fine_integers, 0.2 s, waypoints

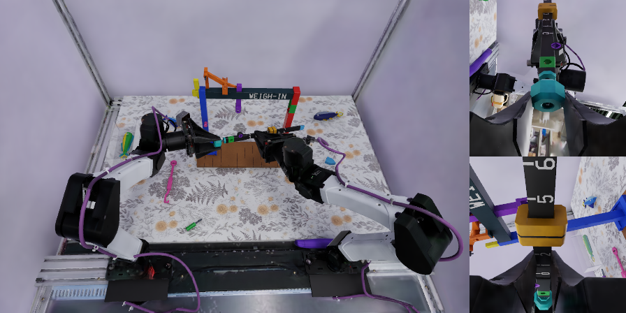R 335 -68 244, 94 27 -22, -24 2 -97, 16. L 300 68 256, 26 -96 -8, 21 -3 98, 32. Camera -199 42 899, 57 -4 -82, -3 -100 2
33465,-6820,24439,-14543,11891,-8472,1597,30006,6815,25567,16088,3787,461,3194

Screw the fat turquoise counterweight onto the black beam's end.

33459,-6812,24434,-14544,11897,-8460,0,29988,6835,25522,16457,1927,2370,0
